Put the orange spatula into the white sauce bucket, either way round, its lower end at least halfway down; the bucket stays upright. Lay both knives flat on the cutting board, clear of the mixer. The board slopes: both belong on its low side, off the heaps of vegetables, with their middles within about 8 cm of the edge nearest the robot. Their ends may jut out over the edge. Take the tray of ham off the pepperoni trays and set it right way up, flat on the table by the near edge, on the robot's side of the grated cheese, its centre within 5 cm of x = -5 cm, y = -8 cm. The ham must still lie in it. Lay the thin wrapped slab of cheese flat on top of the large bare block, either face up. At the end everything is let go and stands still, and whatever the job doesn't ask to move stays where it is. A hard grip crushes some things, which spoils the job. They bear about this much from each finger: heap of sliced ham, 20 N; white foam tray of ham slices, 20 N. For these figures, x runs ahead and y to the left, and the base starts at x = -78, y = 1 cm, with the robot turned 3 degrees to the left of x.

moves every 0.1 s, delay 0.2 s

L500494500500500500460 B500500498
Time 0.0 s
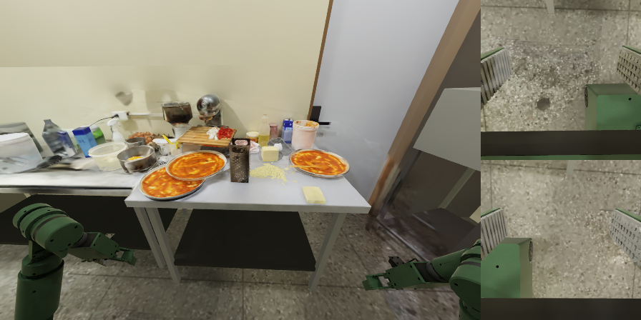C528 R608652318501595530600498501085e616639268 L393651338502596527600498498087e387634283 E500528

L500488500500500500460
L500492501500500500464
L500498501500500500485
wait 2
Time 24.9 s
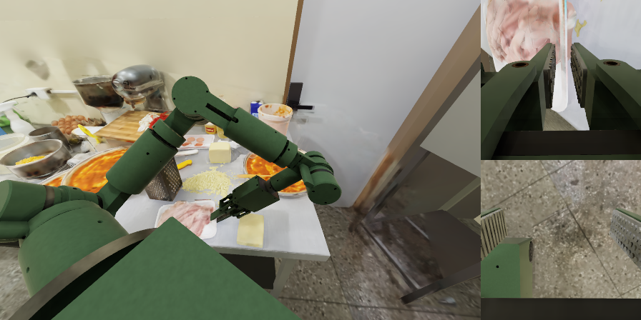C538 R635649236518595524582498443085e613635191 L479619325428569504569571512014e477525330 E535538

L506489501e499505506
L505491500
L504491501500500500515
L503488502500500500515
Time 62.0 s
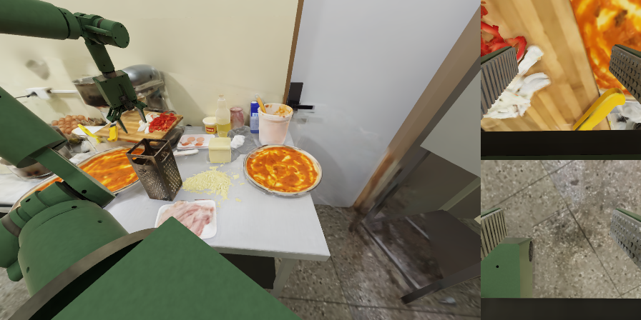C538 R635649235518595524582498443085e613635191 L395582408488597520446510417078e391489318 E535538

L541517485493491499500e526500516
L530514488495494500500e519501511
L517508492497497500500e511501507
L505503497e504501503
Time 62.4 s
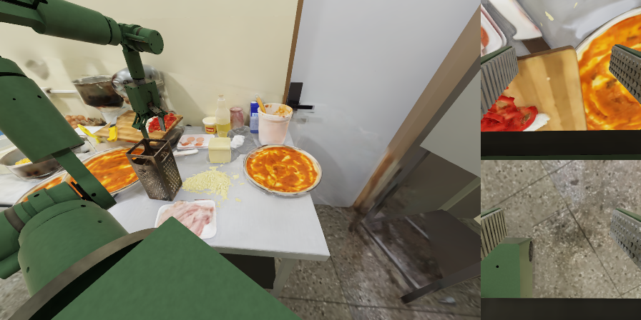C538 R635649235518595524582498443085e613635191 L413589402488599508458502409078e402489324 E535538

hold
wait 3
L502502502500498500500e503501504
L507509508500493500500e508505512
L513518514500487501500e514510523
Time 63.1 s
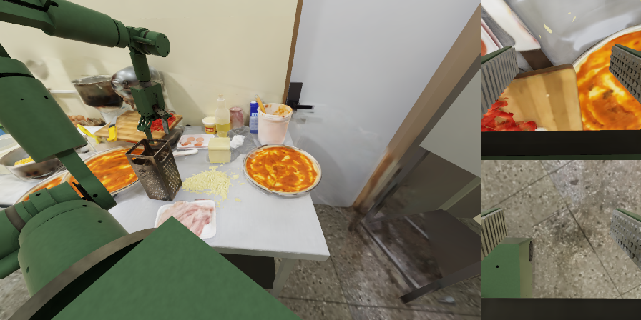C538 R635649236518595524582498443085e613635191 L414590401488599507460502408078e405490327 E535538

L517526517499482501500e518515530
L519532518499479500500e519519533
L520537517499478500500e519522533
L520538514499479500500e518523531
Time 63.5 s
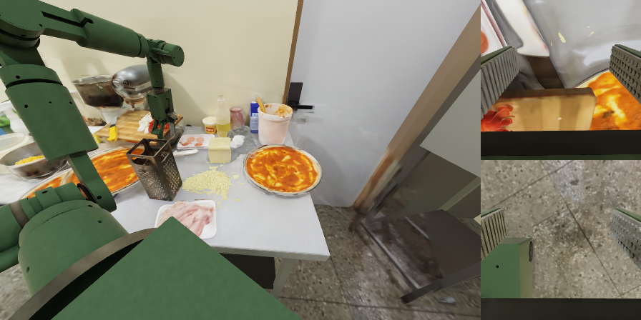C538 R635649236518595524582498443085e613635191 L422600409486599503487501401078e411495337 E535538

L517536510499481500500e515522526
L512529507499485500500e511519520
L507518504499491500500e506512512
L502507501e502505504
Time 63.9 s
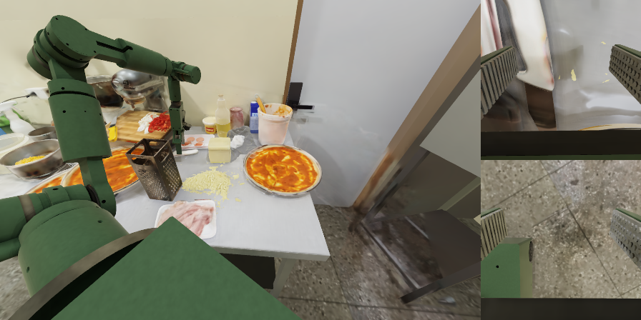C538 R635649235518595524582498443085e613635191 L429615414486599498517500401078e418503348 E535538

hold
hold
hold
hold
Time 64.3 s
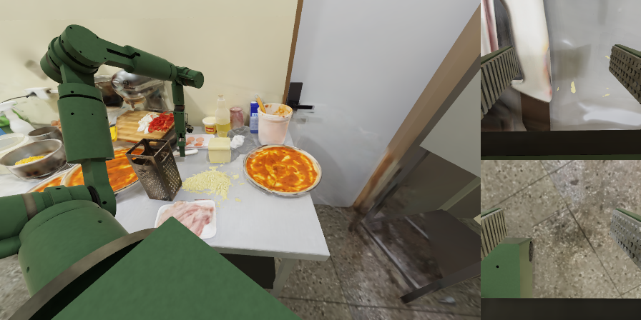C538 R635649236518595524582498443085e613635191 L430617414486599497519500402078e419506351 E535538

L500505499
L500511499
L500512499500501500500
L500510499
L499508500e491504503
L499507500e490504504
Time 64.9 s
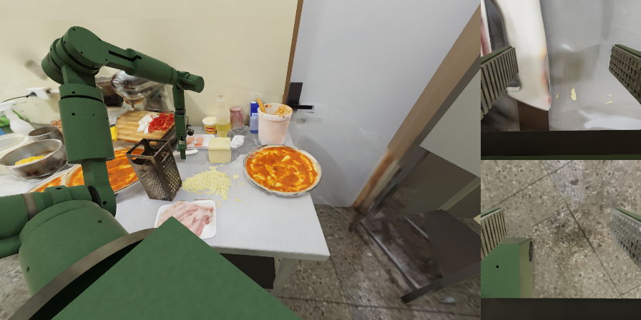C538 R635649236518595524582498443085e613635191 L430621414487599497518500402078e418507351 E535538

L500506499
L499505500
L500503496
L501501492
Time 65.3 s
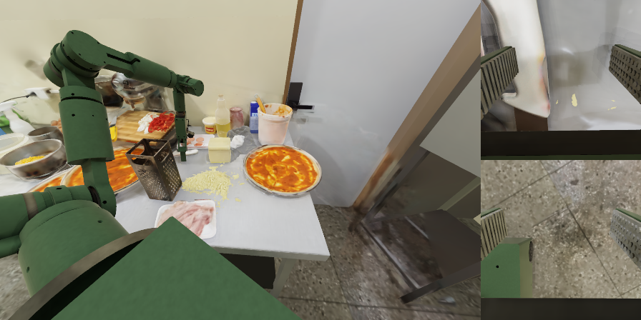C538 R635649236518595524582498443085e613635191 L430624414487599497518500402079e416508352 E535538

L500500500
L500500500
L501504496
hold
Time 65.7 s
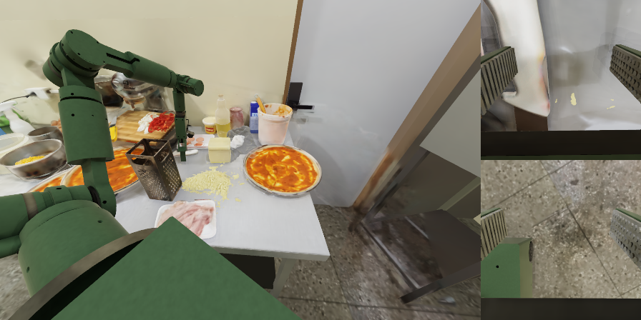C538 R635649235518595524582498443085e613635191 L430624413487599497518500402080e416508352 E535538

L499500504
L499500504
hold
hold
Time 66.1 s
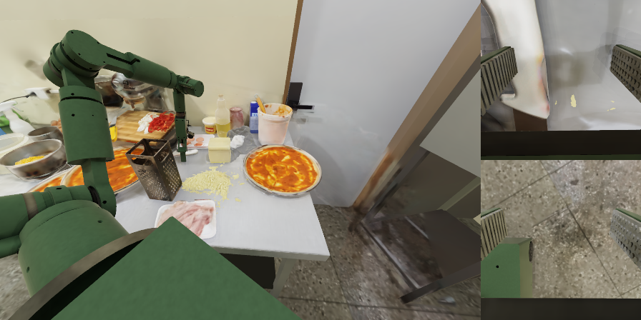C538 R635649236518595524582498443085e613635191 L430624413486599497518500402080e416508352 E535538

hold
L500494500500500500477
L500488500500500500477
L499488504500500500484
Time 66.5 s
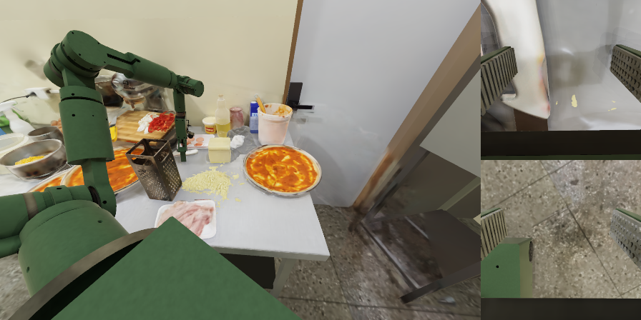C538 R635649236518595524582498443085e613635191 L430623413486599497518500402073e416508352 E535538

L499489508
L499490508
L499495504
hold
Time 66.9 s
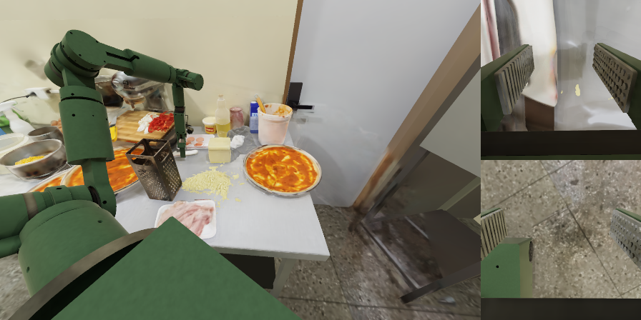C538 R635649236518595524582498443085e613635191 L429618416486599497518500402054e416508352 E535538

hold
hold
L499501504500504503500
L498501509500507505500
L498502507500506504500
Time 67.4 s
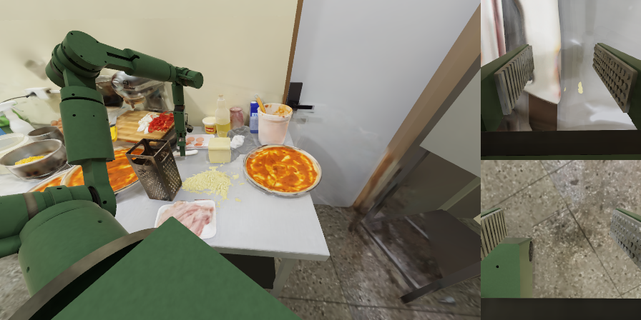C538 R635649236518595524582498443085e613635191 L429617417484599497516500401054e418509353 E535538

L498502506500505504500
L497501508500506504500
L498502507499506504500
L499501504499504502500
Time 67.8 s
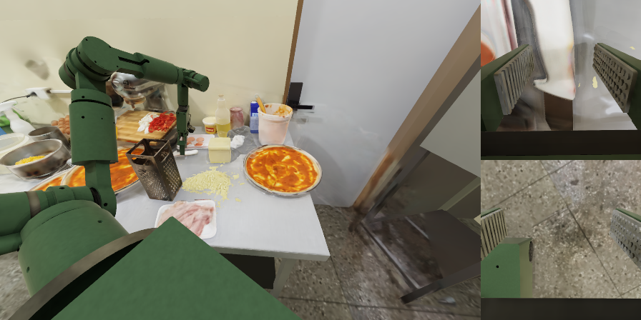C538 R635649236518595524582498443085e613635191 L428618420478598499506501400054e421511355 E535538

L499503502
L498505501
L498506500
L499505500
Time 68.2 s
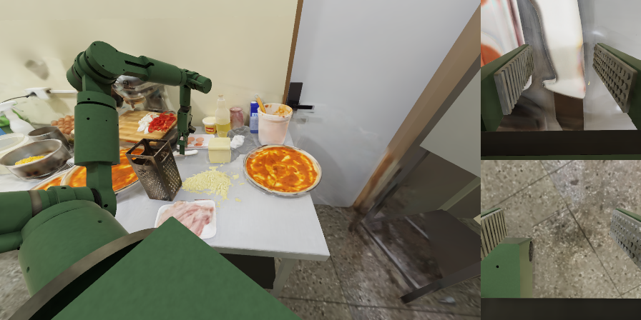C538 R635649236518595524582498443085e613635191 L427619422476597499502500400054e423512356 E535538

L499503500
L499503500
L499503500
L499503500
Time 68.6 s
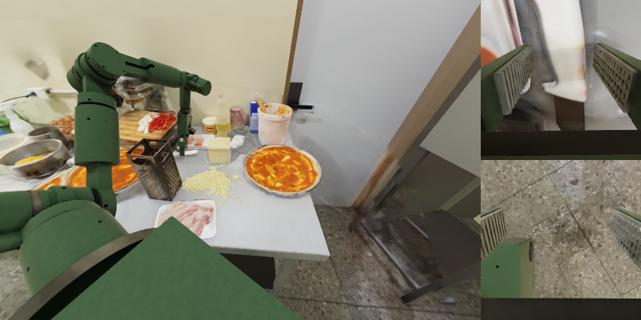C538 R635649236518595524582498443085e613635191 L427621422476597499502500400054e423513356 E535538

L499503500
L499503500
L499503500
L499503500
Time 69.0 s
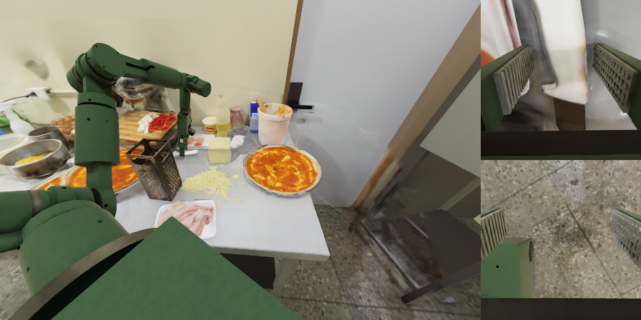C538 R635649236518595524582498443085e613635191 L427622422476597499502500400054e422513356 E535538

L500502500
L500501499
L500501500500499501473
L500500500501499500473
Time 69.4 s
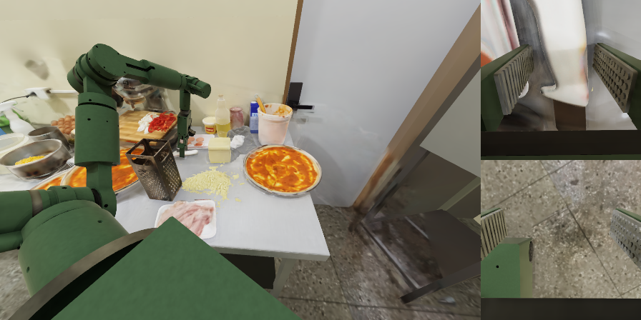C538 R635649236518595524582498443085e613635191 L426623421476597499502500400054e422513357 E535538

L500500500500500500482
L500500500500500500485
L500501500500500500485
L500500500500500500485
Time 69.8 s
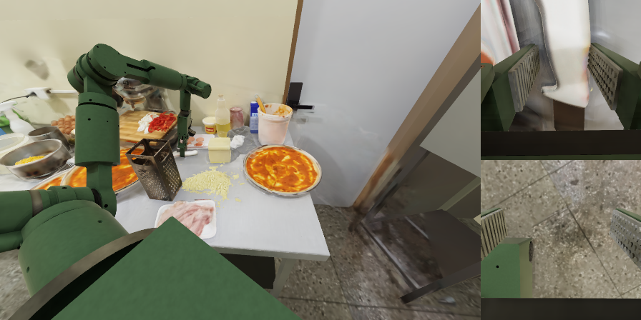C538 R635649236518595524582498443085e613635191 L426623421476597500503500400044e423513357 E535538

L500496500
L500493500
L500496500
hold
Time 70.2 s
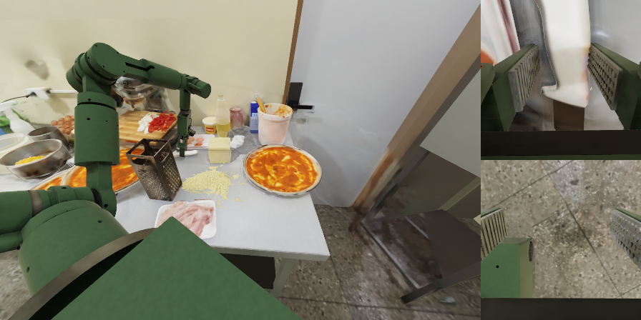C538 R635649236518595524582498443085e613635191 L426622421476597500503500400044e422513356 E535538

hold
hold
L522482508503497491490e491495496
L569438523511492472490e471483485
L595396527515490458490e456477477
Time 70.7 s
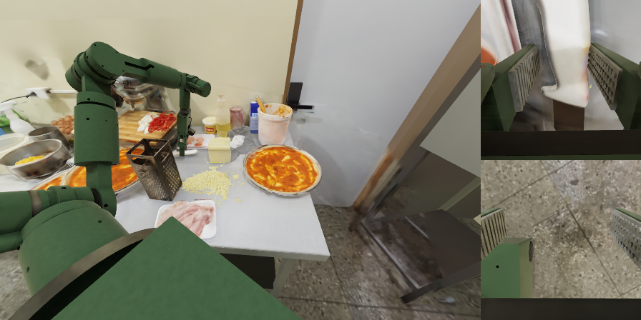C538 R635649236518595524582498443085e613635191 L431618423482598501505502400044e419511354 E535538

L570404517511493466490e464485481
L525457506504498486490e486495493
L503493501
hold
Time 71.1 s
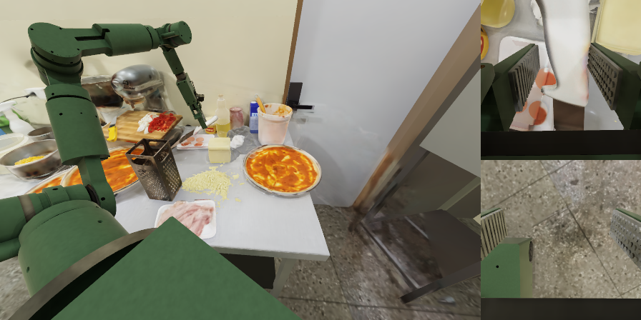C538 R635649236518595524582498443085e613635191 L459585430525595516518512402044e408505348 E535538

hold
hold
L500494483497500503490e503493493
L495481446492499509490e507478476
L487472423490498513490e506468462
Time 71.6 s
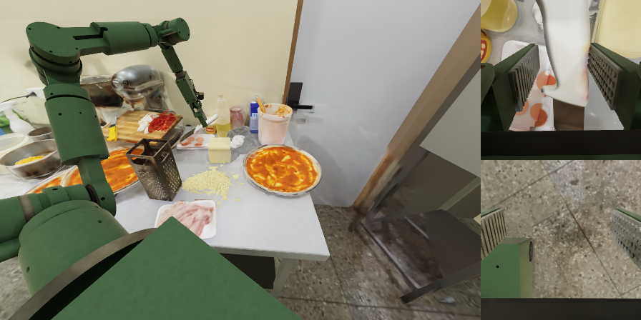C538 R635649236518595524582498443085e613635191 L459584427523596514518509402044e408502345 E535538

L486476440493498510490e504476468
L493489478498499504490e501490486
L499498498
hold
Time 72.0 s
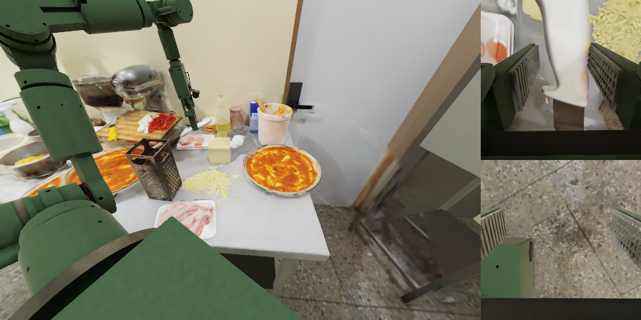C538 R635649236518595524582498443085e613635191 L454576403509599504520502402044e410495336 E535538

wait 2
L498500501500501500490e499500499
L492499503502503501490e497499497
L484497506503504502490e493497494
L477494508504506502490e491497493
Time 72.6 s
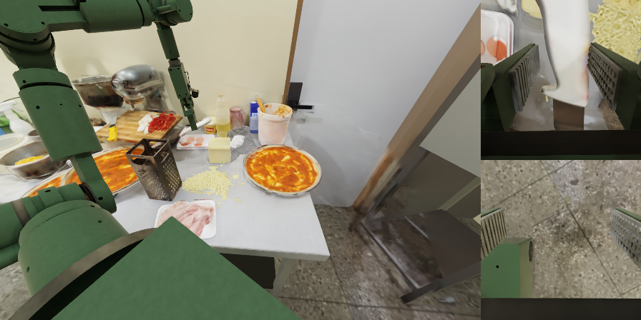C538 R635649235518595524582498443085e613635191 L452576404509600505517503402044e409494335 E535538

L471494510506508503490e487495489
L464493511506510504490e485495488
L459492510506512505490e483495487
L456493509507513505490e481495484
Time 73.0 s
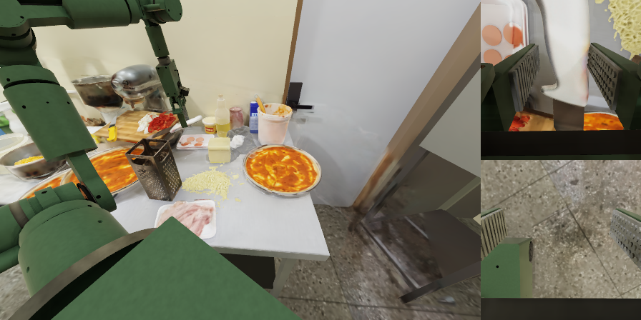C538 R635649235518595524582498443085e613635191 L439573408505599512504512401044e404492331 E535538

L452494508506514506490e479496483
L450495506505515507490e478498483
L450497503505516507490e477499481
L450499500505517507490e476500480
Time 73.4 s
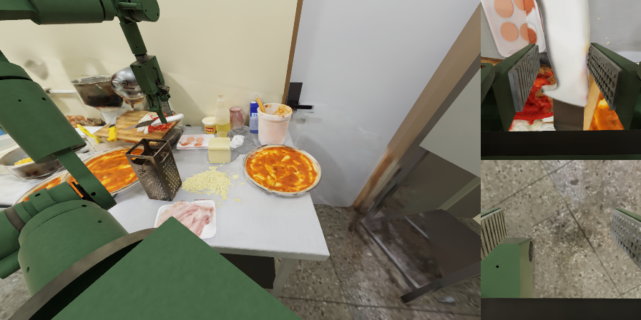C538 R635649235518595524582498443085e613635191 L418571412499598521480520404044e395491324 E535538

L452502498503518508490e476501481
L455504496502519508490e476503483
L459507495502520507490e476505482
L463509494501519507490e477506482
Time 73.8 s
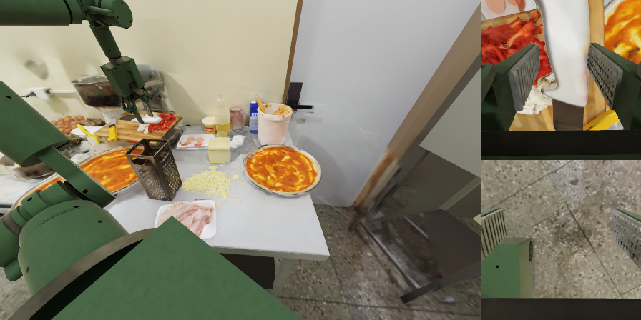C538 R635649235518595524582498443085e613635191 L396572412493596527451521415043e385491316 E535538

L467511493501519507490e479507484
L472512492501519506490e480507484
L477513492500518505490e481508487
L481513493500517505490e483508490
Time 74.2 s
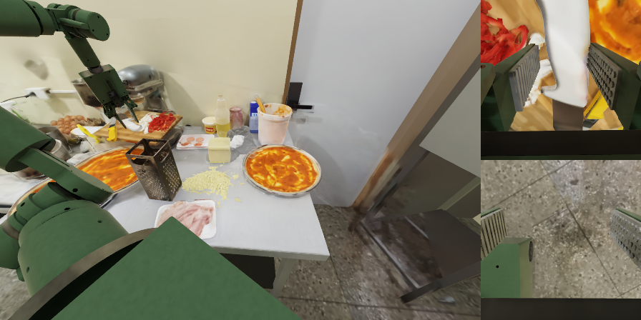C538 R635649236518595524582498443085e613635191 L381577409492595531425515435043e375494309 E535538

L485512494500515505490e486508491
L489511495500513504490e488507493
L493509496500510502490e491506495
L496506497500507502490e494504497
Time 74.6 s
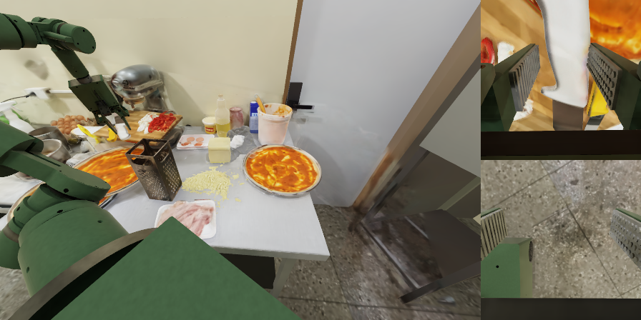C538 R635649235518595524582498443085e613635191 L374582406492594533411508455043e369497305 E535538

L497503499500504501490e496503499
Le499501500
hold
hold
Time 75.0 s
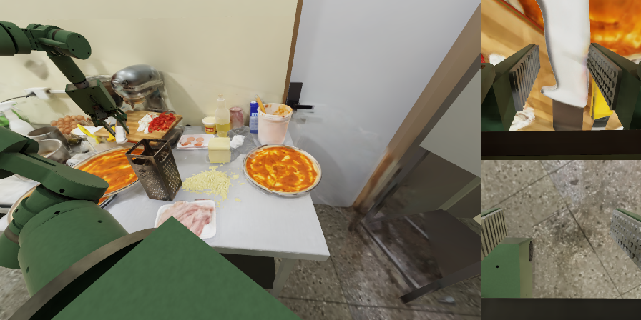C538 R635649235518595524582498443085e613635191 L372584405494594533408507461043e367498303 E535538

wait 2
L501504501
L502507503
L501507503
L501507503
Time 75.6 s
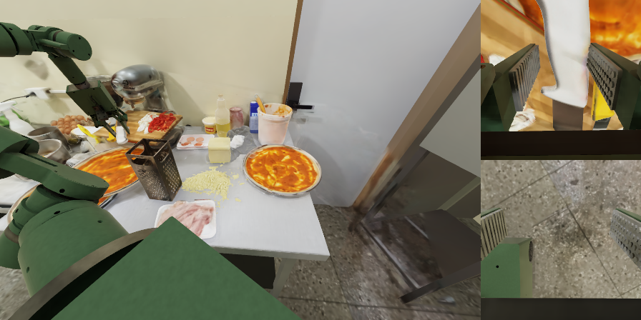C538 R635649235518595524582498443085e613635191 L373585406493594533408507461043e367498304 E535538

L501507504
L501508504
L502508503499500501490
L501507503
